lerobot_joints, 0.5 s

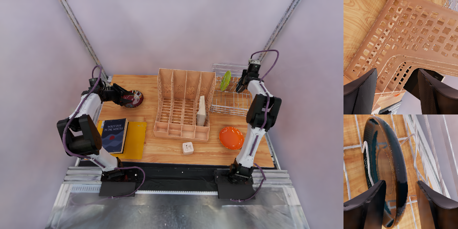R joints -13 132 108 -10 12 -4, 598 -486 116, 74 -40 -55, -35 -92 19, 35. L joints 15 95 72 -30 41 -49, 406 275 185, 60 -51 -62, 48 -39 79, 42. Camera -108 12 855, 51 2 -86, 2 -100 -1
{"right_j1.pos": -13.4, "right_j2.pos": 132.2, "right_j3.pos": 108.5, "right_j4.pos": -10.1, "right_j5.pos": 12.4, "right_j6.pos": -4.4, "right_grip.pos": 42, "left_j1.pos": 14.8, "left_j2.pos": 95.5, "left_j3.pos": 71.9, "left_j4.pos": -29.9, "left_j5.pos": 40.8, "left_j6.pos": -49.4, "left_grip.pos": 49}

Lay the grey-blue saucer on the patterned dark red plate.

{"right_j1.pos": -13.4, "right_j2.pos": 132.5, "right_j3.pos": 109.3, "right_j4.pos": -10.1, "right_j5.pos": 11.9, "right_j6.pos": -4.1, "right_grip.pos": 0, "left_j1.pos": -1.4, "left_j2.pos": 89.4, "left_j3.pos": 94.2, "left_j4.pos": -43.1, "left_j5.pos": 35.8, "left_j6.pos": -58.8, "left_grip.pos": 55}
